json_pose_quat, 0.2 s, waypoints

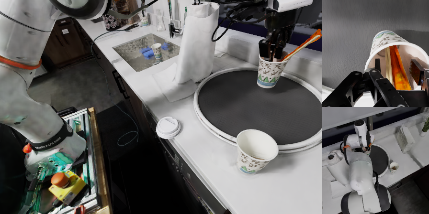R 787 -173 170, 12 -10 -99, 98 18 10, 50. Camera 282 -495 476, 19 71 -68, 91 -39 -16
{"arm": {"position": [0.787, -0.173, 0.170], "rotation": [0.079, 0.639, 0.765, -0.003], "gripper": 0.050}}

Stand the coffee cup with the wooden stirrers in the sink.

{"arm": {"position": [0.789, -0.174, 0.171], "rotation": [0.087, 0.637, 0.766, -0.005]}}
